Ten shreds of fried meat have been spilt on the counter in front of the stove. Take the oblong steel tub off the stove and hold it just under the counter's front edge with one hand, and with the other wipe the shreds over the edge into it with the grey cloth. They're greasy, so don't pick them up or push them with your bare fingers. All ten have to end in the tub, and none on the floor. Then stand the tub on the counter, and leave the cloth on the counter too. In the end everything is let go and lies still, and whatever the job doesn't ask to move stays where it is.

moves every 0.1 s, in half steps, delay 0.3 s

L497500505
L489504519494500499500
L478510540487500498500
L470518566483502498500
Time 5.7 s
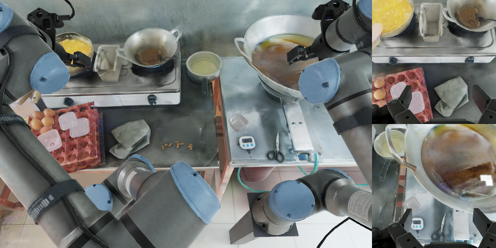C557 R594627385500588548600499501088 L410626384499587549600500502087

L468530589479502498500
L469544614476502499500
L475562633472500502500
L488582648472502507500
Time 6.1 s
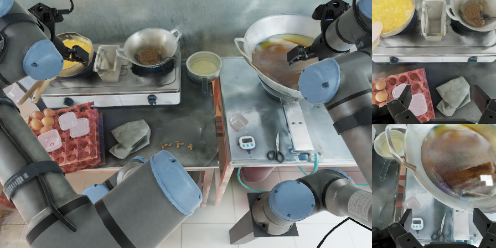C557 R594627385500588548600499501088 L405629394500591541600499502087

L504598656473502509500
L521612657475504510500
L534618648479502512500
L545618631480502513500
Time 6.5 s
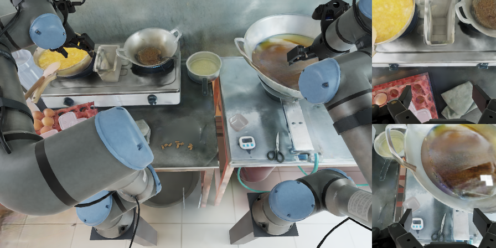C557 R594627385500588548600499501088 L402643420497597524600503501087

L547608608485502513500
L543586581488504510500
L529556550495502506500
L515524523
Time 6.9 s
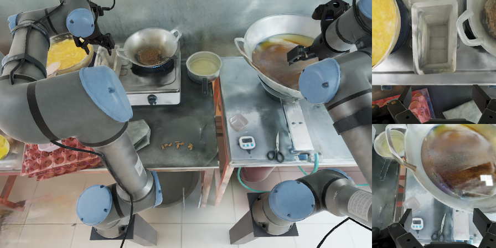C557 R594627385500588548600499501088 L409664445490599512599510499087

L504506506
hold
hold
hold
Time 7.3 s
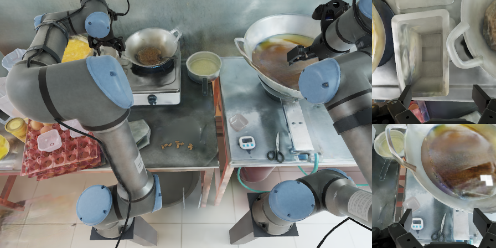C557 R594627385500588548600499501088 L412671451487599509599513498087

L501510503500502500487
L499520502500502500487
L497530501498502499460
L497534501498500499472
L495534502500500500474
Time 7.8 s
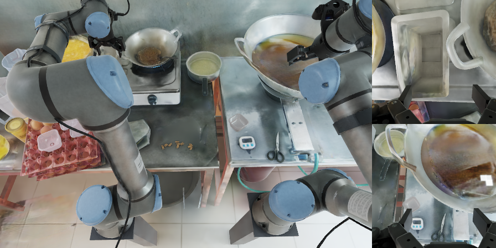C557 R594627385500588548600499501088 L412672451487599510599513497075

L496526500500500500488
L496526500500500500489
L496528500500500500489
L495530502500500500489
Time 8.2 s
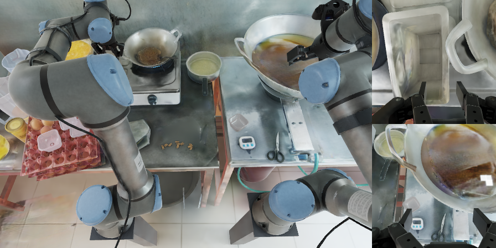C557 R594627385500588548600499501088 L412677452487599510599513497047

L496530503
L496530503
L497524501
L499524502
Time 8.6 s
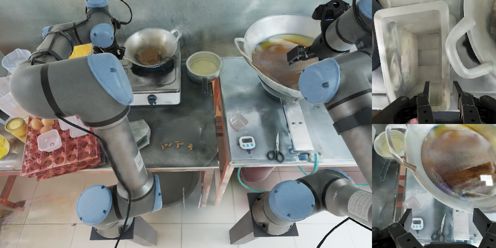C557 R594627385500588548600499501088 L412682452487599510599513496036

L501526503
L500524500
L502518501
L502516501
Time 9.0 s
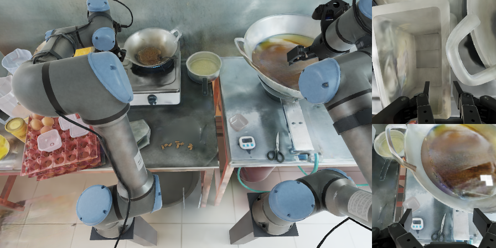C557 R594627385500588548600499501088 L412687453487599509599513496036

L502512501500500500464
L501506498500500500464
L501502498500500500464
L500500500500500500480
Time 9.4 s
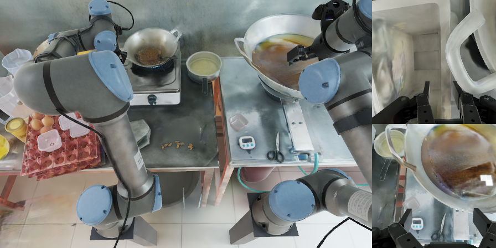C557 R594627385500588548600499501088 L412689453487599509599513496035

L500500500500500500494
L500500500500500500495
L500500500500500500495
hold
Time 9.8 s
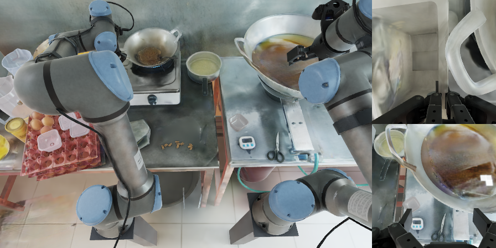C557 R594627385500588548600499501088 L412690453487599510599513496005

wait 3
L496498498
L494494499
L488482497
L482470496
L481442489
L486424482
L488400465
L488392452
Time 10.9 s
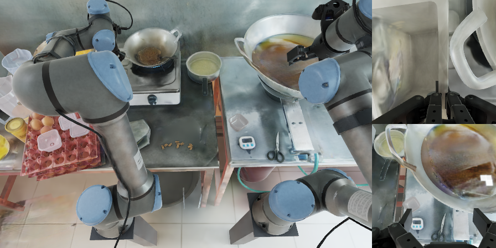C557 R594627385500588548600499501088 L410686452487599509599513496005

L485388439
L487390436
L486392433
L487392431
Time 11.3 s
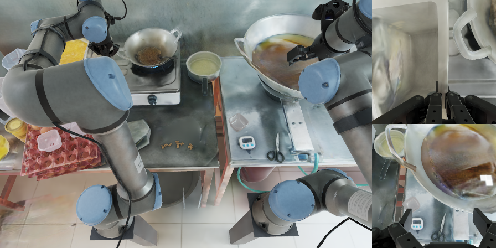C557 R594627385500588548600499501088 L409667444487599509599513496005

L486412442
L488432456
L493464479
L495482491
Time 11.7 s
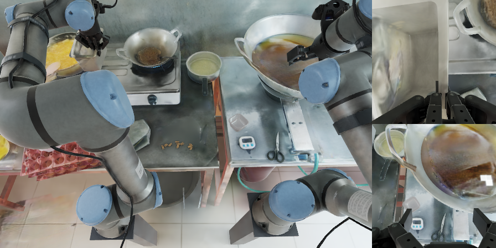C557 R594627385500588548600499501088 L407649432487599509599513496005

L496496498
L496496500
L496496500
L496496500
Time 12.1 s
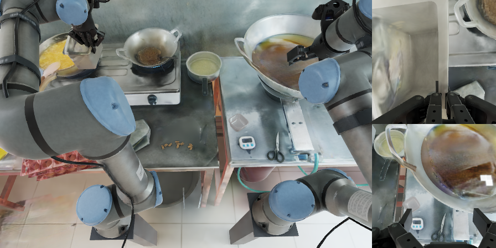C557 R594627385500588548600499501088 L406645429487599509599513496005

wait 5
L515504496498502499495
L551512487498512499495
L608526470497524501495
L662540446497540501495
L701554418496550500495
